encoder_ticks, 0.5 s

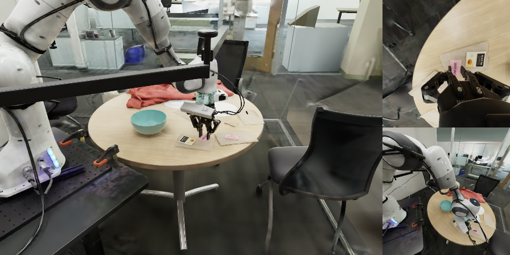R joints -23 42 -4 -109 7 153 -39, 548 -284 43, 0 0 -100, -8 100 0, 33. Camera -281 -802 632, 71 51 -49, 58 -82 0
1786,2528,1999,804,2129,3785,1609,33

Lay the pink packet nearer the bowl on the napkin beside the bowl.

1782,2556,2003,819,2130,3801,1608,23
